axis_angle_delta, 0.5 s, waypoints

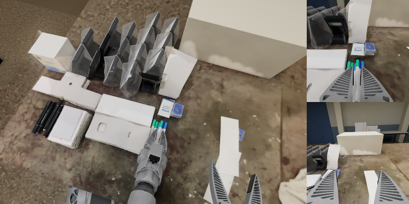R 329 -458 224, 87 -32 -37, -36 -93 -5, 119. L 481 -267 52, 73 -28 -62, -36 -93 0, 20. Camera 386 -205 710, 34 -7 -94, -8 -100 5

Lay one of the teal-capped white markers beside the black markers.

right rotation: 0.34 -0.75 -0.57 0.1
left position: 0.0 0.0 -2.4; rotation: -0.58 -0.30 0.76 0.3; gripper: 2.1
